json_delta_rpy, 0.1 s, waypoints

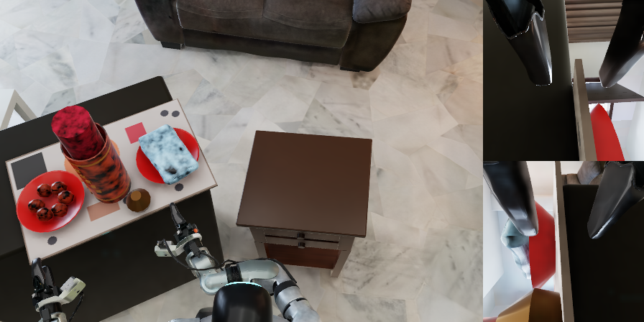R 319 198 999, 85 52 0, 0 -1 -100, 44. L 161 518 994, 90 44 0, -1 1 100, 45. Camera -102 -10 2057, 48 3 -88, 3 -100 -1

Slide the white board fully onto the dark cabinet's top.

{"right": {"position": {"x": -5.8, "y": -4.2, "z": 0.3}, "rotation": {"roll": 0.4, "pitch": 0.3, "yaw": -0.8}, "grip": 0.57}, "left": {"position": {"x": -7.9, "y": -2.2, "z": 3.6}, "rotation": {"roll": 0.1, "pitch": -0.5, "yaw": 0.5}, "grip": 0.57}}
